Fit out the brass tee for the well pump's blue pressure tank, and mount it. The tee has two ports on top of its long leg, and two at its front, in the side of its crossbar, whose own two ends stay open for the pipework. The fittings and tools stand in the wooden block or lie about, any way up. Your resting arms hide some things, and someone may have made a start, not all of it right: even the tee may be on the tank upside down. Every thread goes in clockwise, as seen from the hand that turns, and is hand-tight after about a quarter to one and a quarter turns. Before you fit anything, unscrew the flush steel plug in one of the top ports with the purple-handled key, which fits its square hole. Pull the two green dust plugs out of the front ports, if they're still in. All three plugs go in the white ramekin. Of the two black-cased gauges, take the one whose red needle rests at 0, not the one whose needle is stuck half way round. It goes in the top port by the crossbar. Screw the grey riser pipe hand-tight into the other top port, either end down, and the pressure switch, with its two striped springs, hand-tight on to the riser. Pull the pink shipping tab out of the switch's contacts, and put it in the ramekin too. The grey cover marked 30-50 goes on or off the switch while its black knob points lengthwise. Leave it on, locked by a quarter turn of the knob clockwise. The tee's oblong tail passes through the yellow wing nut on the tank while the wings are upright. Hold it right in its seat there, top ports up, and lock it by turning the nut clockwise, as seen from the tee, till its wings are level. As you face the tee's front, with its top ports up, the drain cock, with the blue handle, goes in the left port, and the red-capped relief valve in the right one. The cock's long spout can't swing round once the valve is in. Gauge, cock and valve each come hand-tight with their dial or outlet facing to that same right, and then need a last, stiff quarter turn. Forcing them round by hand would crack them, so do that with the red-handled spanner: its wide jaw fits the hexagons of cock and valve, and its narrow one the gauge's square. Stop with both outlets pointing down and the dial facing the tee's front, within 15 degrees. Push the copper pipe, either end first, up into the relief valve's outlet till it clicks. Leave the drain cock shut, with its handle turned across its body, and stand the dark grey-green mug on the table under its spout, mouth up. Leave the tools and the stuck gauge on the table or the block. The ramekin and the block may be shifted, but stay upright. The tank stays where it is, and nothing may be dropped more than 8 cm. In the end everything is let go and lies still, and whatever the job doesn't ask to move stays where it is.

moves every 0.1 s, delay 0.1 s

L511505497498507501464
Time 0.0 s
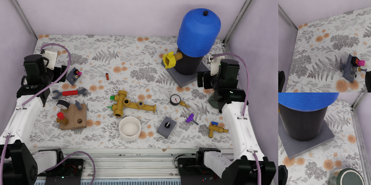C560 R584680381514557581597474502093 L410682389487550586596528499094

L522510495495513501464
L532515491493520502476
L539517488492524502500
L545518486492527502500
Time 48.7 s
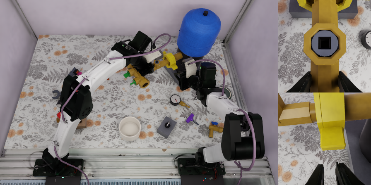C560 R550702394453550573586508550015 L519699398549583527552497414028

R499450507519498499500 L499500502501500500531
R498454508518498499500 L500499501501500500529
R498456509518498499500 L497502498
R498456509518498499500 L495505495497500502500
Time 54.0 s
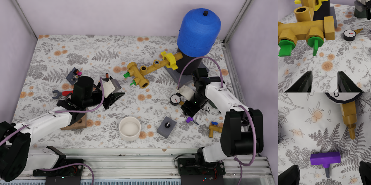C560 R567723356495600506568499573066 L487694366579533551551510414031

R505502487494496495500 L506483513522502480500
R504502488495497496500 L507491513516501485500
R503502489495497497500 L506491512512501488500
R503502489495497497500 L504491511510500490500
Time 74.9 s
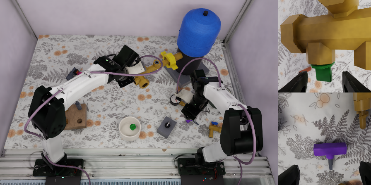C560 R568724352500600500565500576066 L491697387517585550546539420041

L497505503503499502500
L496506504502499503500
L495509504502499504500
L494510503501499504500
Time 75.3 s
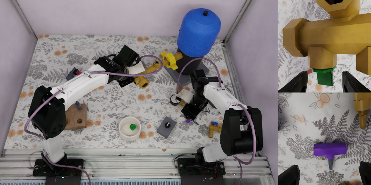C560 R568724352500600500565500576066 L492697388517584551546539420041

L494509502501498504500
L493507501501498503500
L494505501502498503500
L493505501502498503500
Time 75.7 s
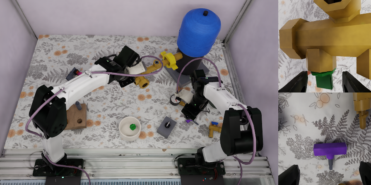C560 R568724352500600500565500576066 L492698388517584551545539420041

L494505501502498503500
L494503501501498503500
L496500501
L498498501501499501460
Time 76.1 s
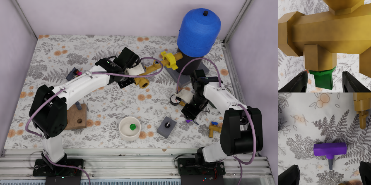C560 R568724352500600500565500576066 L491700389515584552545541421041

L499498500501500500460
L500498500500500500474
L501499499500501500482
L501499498500501500482
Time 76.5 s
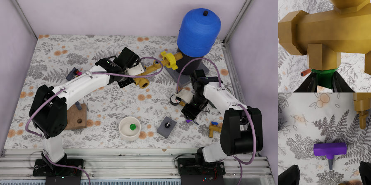C560 R568724352500600500565500576066 L490700389513584553546542422019

L501499499500501500482
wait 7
L496498496
L492497493
L484497488
L477496483
L470495480
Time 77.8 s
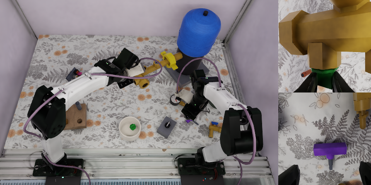C560 R568724352500600500565500576066 L489700388514583554545543422019

L470495480
L476495483498499499490
L481496486498498498490
L486498487497494498490
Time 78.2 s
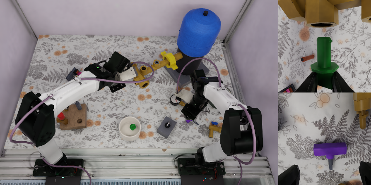C560 R568724352500600500565500576066 L481699383513584553545543422018

L490500486496491497490
L493502482494485496490
L494504478492480495490
L497503475491475494490
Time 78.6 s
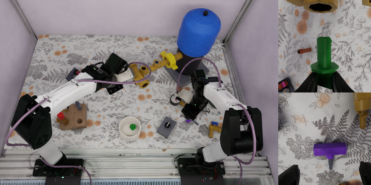C560 R568724352500600500565500576066 L478700380510585551551540423018

L501503472491473494490
L503501471492471494490
L505500473492469494490
L505499476493468494490
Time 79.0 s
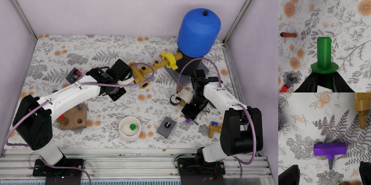C560 R568724352500600500565500576066 L479703371505590544567530432018

L506501477492467494490
L505505477491467495490
L504507476491467496490
L505507475491467496490
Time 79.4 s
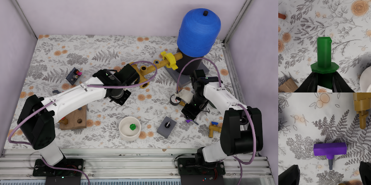C560 R568724352500600500565500576066 L482703364500593538584521449018

L505506474491467496490
L506505474491468495490
L507505473490468495490
L508506472489468494490
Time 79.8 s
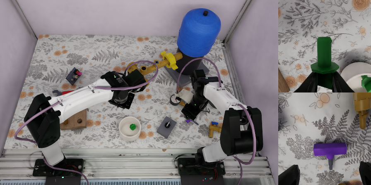C560 R568724352500600500565500576066 L485705357495595531595514472018

L509507472489468494490
L509508471488468495490
L509507470488469495490
L510507470488469495490
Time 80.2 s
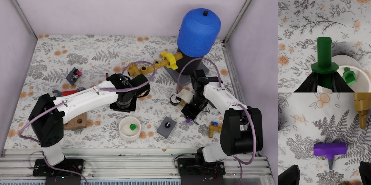C560 R568724352500600500565500576066 L488707350495598521600506497018

L510506470489470495490
L509506471489471496490
L508507473489473497490
L505506478491479499490
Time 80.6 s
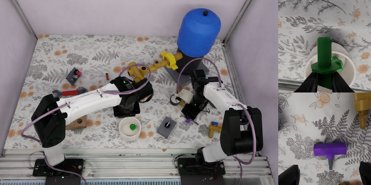C560 R568724352500600500565500576066 L491708343498599512598499520018

L503506481491481500490
L501506482492484501490
L500507482492485502490
L500507482492487502490
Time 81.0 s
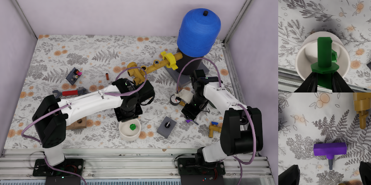C560 R568724352500600500565500576066 L494709339501600507593497536018

L498507485493490503490
L496508485493490504490
L496508485493490504490
L496509484493490504490
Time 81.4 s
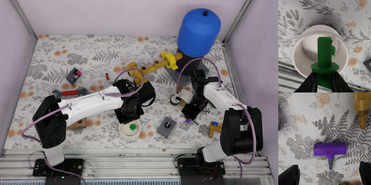C560 R568724352500600500565500576066 L495709337502600505590496543018

L495509485494492504490
L493509487495494505490
L493508490495496505490
L494506492496497505490
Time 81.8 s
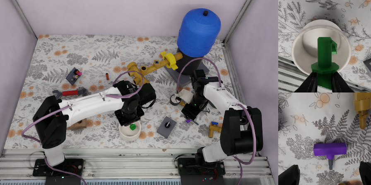C560 R568724352500600500565500576066 L495709335503600502588497548018

L494506492496498504490
L494506492496498505490
L494506493497498504490
L494505494497499504490
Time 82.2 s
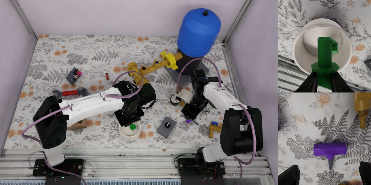C560 R568724352500600500565500576066 L495710334502600501587498549018

L496503496498499503490
L497501498
hold
hold
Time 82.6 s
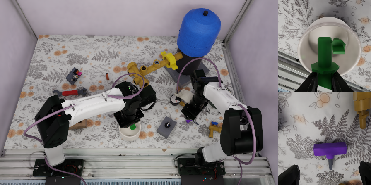C560 R568724352500600500565500576066 L494711333498600499587502550018

hold
L501499501
L501499501
L501499501
L501499501
L501499501
L501499501
L501499501
L503507504501500498490
L505515507502500496490
L503524506502499497490
L501528505
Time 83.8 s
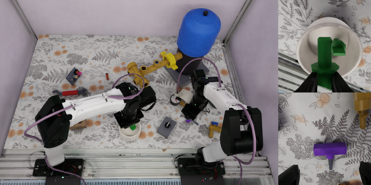C560 R568724352500600500565500576066 L494713333499600499586502550018

L502525504501500498490
L503521504
L503514505
L501514503
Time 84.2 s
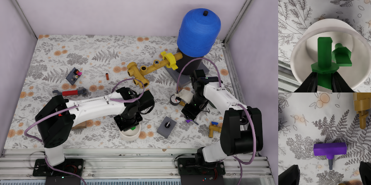C560 R568724352500600500565500576066 L493720332499600499586501550018

L500513503500500500490
L499514502
L499514502
L499515502
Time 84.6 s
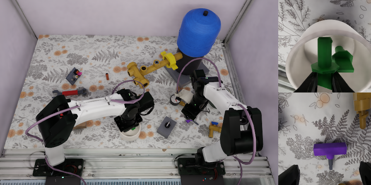C560 R568724352500600500565500576066 L494722332500600499586501550018

L499514502
L499511502
L499508502
L499506502
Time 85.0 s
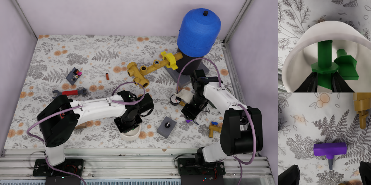C560 R568724352500600500565500576066 L493725332499600499586501550018

L499505502
L499505502500500501514
L499505502500500501513
L499504502500500501512
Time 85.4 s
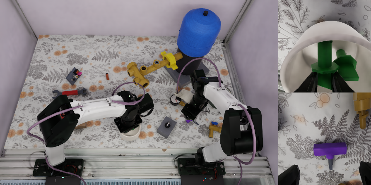C560 R568724352500600500565500576066 L493725332499600499586501550024

L499503502
L499501501
hold
hold
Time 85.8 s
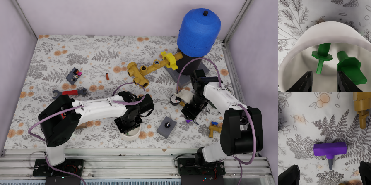C560 R568724352500600500565500576066 L494726332499600499586501550030

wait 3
R501503501500498500500
R503505502500496500500
R504508501500496500500
R504512501500496500500
R503514500500497500500
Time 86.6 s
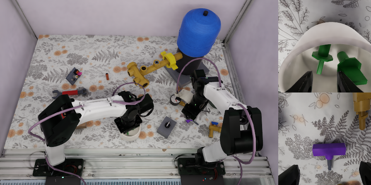C560 R569725353500600500564500577066 L493726332499600499587501550030

R502515499
R501515500
R501514501
R501515502
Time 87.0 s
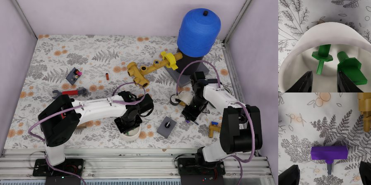C560 R569728352500600500563500578066 L493726332499600499587501550030

R501514503
R501516502
R501516500
R501513500
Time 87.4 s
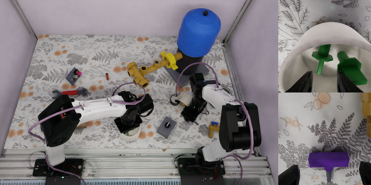C560 R569731353500600500563500578066 L493726332499600499587501550030

R501512500
R501511501
R501513499
R501513496499499500500
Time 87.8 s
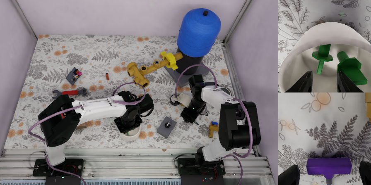C560 R569734353500600500563500578066 L493726332499600499587501550030

R501513496
R502509497
R501507498
R501505499
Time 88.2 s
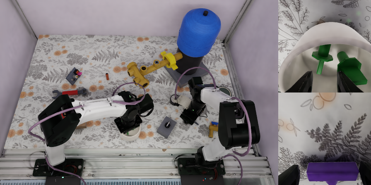C560 R569736352500600500563500578066 L493726332499600499587501550030

R501504499
R501504498
R501504498
R501504498
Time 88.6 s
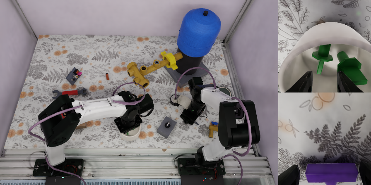C560 R569737352500600500563500578066 L493726332499600499587501550030

R501502499
R501501500499500500460
R500500500499500500460
R500500500499500500460
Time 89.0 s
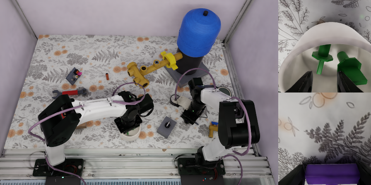C560 R570737351500600499562500578053 L493726332499600499587501550030

R500500500499500500460
R500500500499500500460
R500500500499500500460
hold
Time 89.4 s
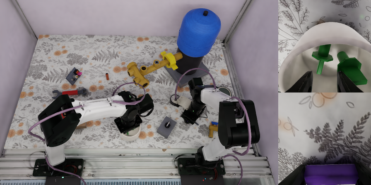C560 R570738351500600499562500578051 L493726332499600499587501550030

hold
hold
hold
hold
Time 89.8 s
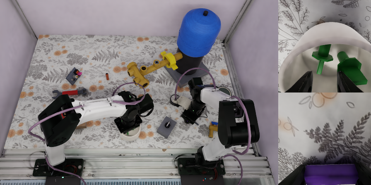C560 R570738351500600499562501578051 L493726332499600499587501550030

hold
R498493496498500501490 L496494498499500502500
R497487493497501502490 L492489496498500503500
R492474499500502505490 L493481496498500503500
R486461510506503509490 L497472499
R480451522513504512490 L504467502501501498500
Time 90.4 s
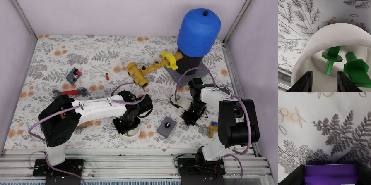C560 R570736349500600494562504578051 L490725331494600496586507550030

R477447528518505514490 L508465504502502496500
R477450526517505514490 L508467505503502495500
R476452525517505515490 L511465509504503492500
R475451525518505515490 L513464514506504490500
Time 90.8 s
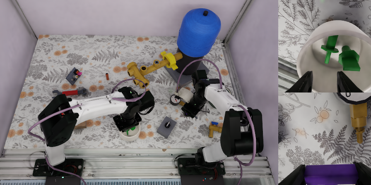C560 R565724356491599508564500577051 L492719332494600496587507549030

R475451526518505515490 L514463516507505488500
R473445530521505517490 L518458526509506484500
R470440535524505519490 L520454533512508480500
R467436538526505521490 L522449543515509477500
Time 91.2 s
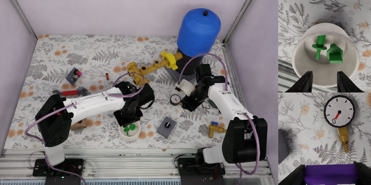C560 R561714362481596521567497574051 L494713336501600500588499547030

R464432541529505522490 L524446549517510474500
R462431543531505523490 L527443552518510472500
R468444533525503519490 L526454538515509477500
R469442534526503520490 L527453538516509476500
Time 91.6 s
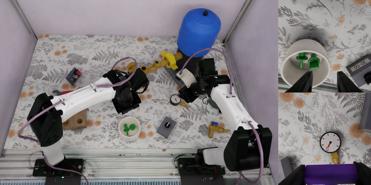C560 R555702370470587539572494569051 L495704349517598510589481542030

R468440535527503521490 L528449539517510475500
R464433539530503523490 L529441548519511471500
R469441531526502519490 L525445542518508475500
R469441530527502520490 L524442542519508475500
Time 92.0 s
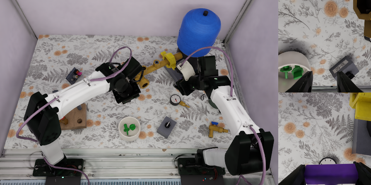C560 R549693379461575554576493564051 L498698360532593516587464535030

R469442530528502520490 L524441540519509476500
R466440531530502523490 L524437546520509474500
R464440531532502524490 L522434554522508473500
R466440530532502525490 L521438553522508474500
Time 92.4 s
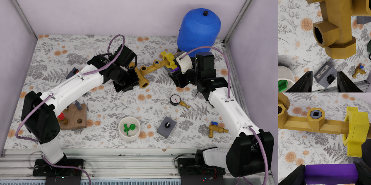C560 R542685387455558568580492560051 L500690371547585524581448527030

R467440529532502524490 L523443549521509475500
R474447523527502520490 L524454537517509480500
R475453523526503519490 L523459533516509482500
R477458520525503519490 L521461528515508484500
